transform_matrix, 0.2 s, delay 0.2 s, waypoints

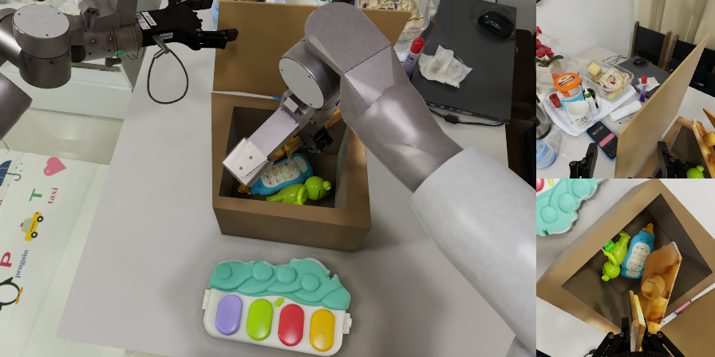R 503 -31 301, 15 3 -99, 63 77 12, 10. L 645 126 398, 61 -69 -38, -75 -66 0, 69. Camera 161 -24 927, 39 6 -92, 14 -99 0
right matrix: -0.761 0.631 0.149 0.503 0.642 0.766 0.035 -0.031 -0.092 0.122 -0.988 0.301; gripper: 0.010
left matrix: 0.250 -0.750 0.612 0.645 -0.284 -0.662 -0.694 0.126 0.926 0.000 -0.378 0.398; gripper: 0.069

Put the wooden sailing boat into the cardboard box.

right matrix: -0.726 0.668 0.163 0.516 0.683 0.728 0.062 -0.011 -0.077 0.157 -0.985 0.272; gripper: 0.000
left matrix: 0.251 -0.752 0.610 0.645 -0.284 -0.660 -0.696 0.126 0.925 0.001 -0.379 0.397; gripper: 0.070
